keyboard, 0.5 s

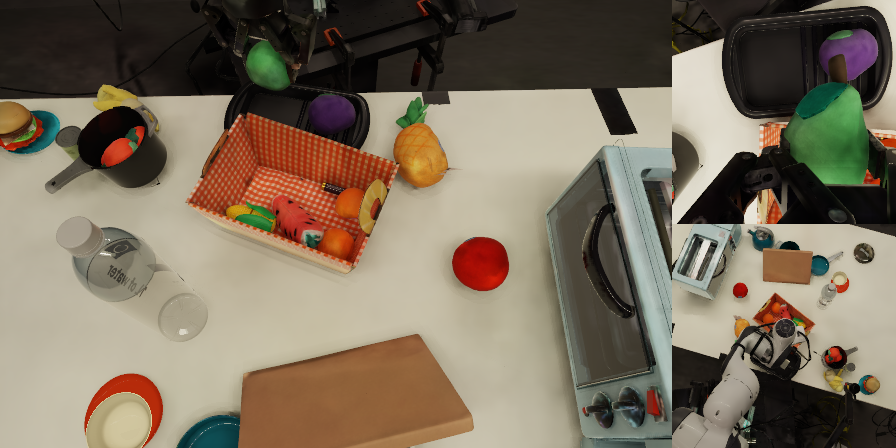R -96 437 461, 2 100 8, 96 1 -30, 59. Camera 631, -1 89 45, 100 2 0

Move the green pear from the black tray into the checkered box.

> a9 f41 s55 i3 q21 l1 x40
